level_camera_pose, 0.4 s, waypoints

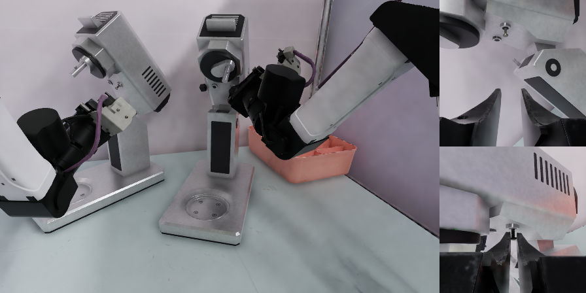R 41 130 668, -16 -25 95, 75 60 28, 7. L -266 176 597, 15 -33 93, 65 74 16, 20. Camera 399, 1 38 92, 100 -2 0
R510533417484475595575560528007 L434544399515467593565574516020

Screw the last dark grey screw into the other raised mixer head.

R510533416472463588547575547000 L434544399515467593564575516020
